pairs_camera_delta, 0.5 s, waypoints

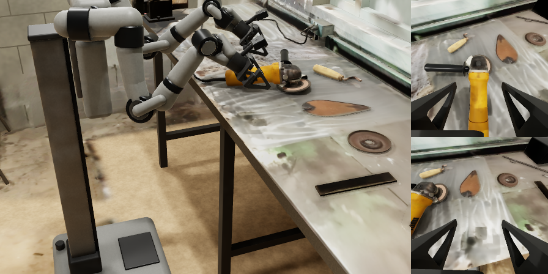R 181 -179 1532, 80 45 39, 13 52 -85, 89. L 213 -318 1758, 78 57 24, -10 50 -86, 89. Base. Camera 786, 0 -86 -52

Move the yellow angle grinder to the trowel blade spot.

R: position x=+0 y=+0 z=+0 | L: position x=-1 y=-7 z=-4 rotation rx=+0.0 ry=+0.8 rz=-0.9 grip=+1
